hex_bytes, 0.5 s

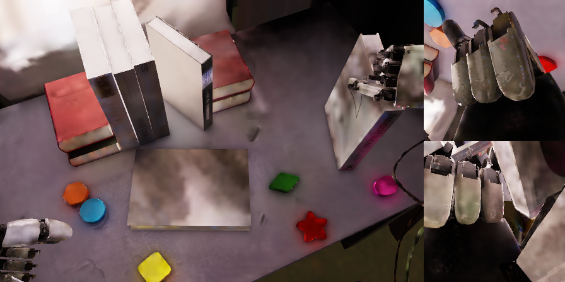R 296 516 393, -26 95 20, 97 26 3, 75, tips 36 122 73, 40 22 81, 25 77 8, 41 75 -4, 54 73 -18. L -268 631 148, 62 43 66, -57 82 0, 53, tips 35 -110 79, 35 -32 82, 24 -73 13, 39 -71 1, 54 -71 -12. Camera 738, 0 88 47, 100 0 0

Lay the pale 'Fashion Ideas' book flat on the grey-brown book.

81F7D673E7F4800806E1C8286FB7E981E90D7D280080080080080080080080080080080080080080080063C800800800800800800800800800800800800800800800
